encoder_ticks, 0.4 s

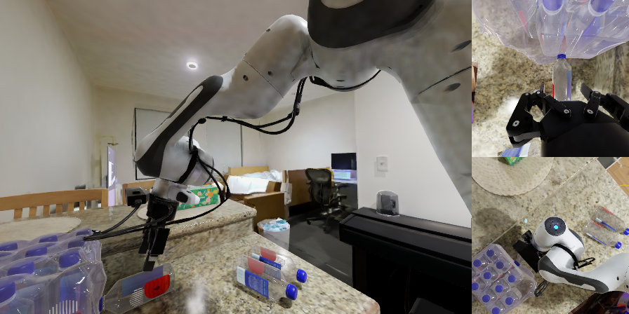R joints -1 16 14 -116 22 138 97, 599 196 101, 4 34 -94, 99 -14 -1, 88. Camera 113 328 363, 72 -70 2, -70 -72 -2
2041,2229,2212,728,2297,3620,3149,88

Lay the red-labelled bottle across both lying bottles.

2054,2321,2215,735,2300,3711,3139,88
